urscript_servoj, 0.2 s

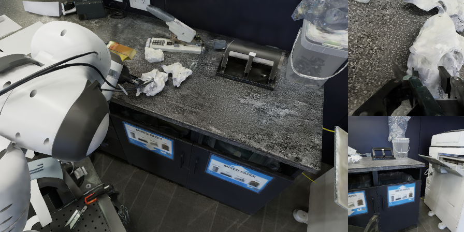R joints -4 29 49 -121 -93 139 -88, 517 414 57, 64 4 -77, 29 -94 19, 32. Camera 271 -220 749, 32 49 -81, 84 -54 1
servoj([-0.0650, 0.5029, 0.8629, -2.1072, -1.6238, 2.4218, -1.5416])
rq_move(161)

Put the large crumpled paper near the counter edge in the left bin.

servoj([-0.0819, 0.4767, 0.8794, -2.1200, -1.5874, 2.4295, -1.5665])
rq_move(255)
